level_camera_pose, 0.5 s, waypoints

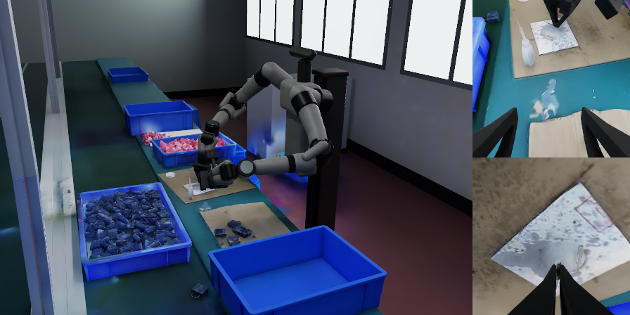R -158 777 1834, -16 99 2, -20 -1 -98, 3. L -100 681 1582, -24 54 81, 96 0 29, 57. Camera 817, 0 34 94, 100 0 0
R460694709484599502480499402003 L475670645476554581596500529057

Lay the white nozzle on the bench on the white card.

R461698709484599504479500402000 L475671646476554580596500529058
